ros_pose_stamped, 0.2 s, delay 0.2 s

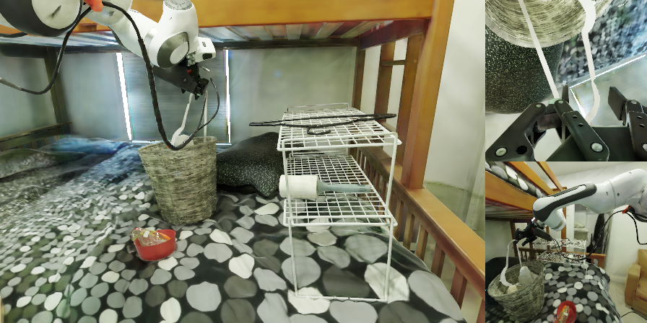R 717 482 428, 36 62 -70, -53 75 39, 51. Camera 222 -480 511, 57 76 -30, 80 -60 -1
pose: {position: {x: 0.7173, y: 0.4817, z: 0.4281}, orientation: {x: -0.213, y: 0.897, z: 0.279, w: 0.269}}
gripper: {position: 0.0509}

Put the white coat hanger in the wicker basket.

pose: {position: {x: 0.6816, y: 0.4407, z: 0.4599}, orientation: {x: -0.217, y: 0.902, z: 0.266, w: 0.262}}
gripper: {position: 0.0513}
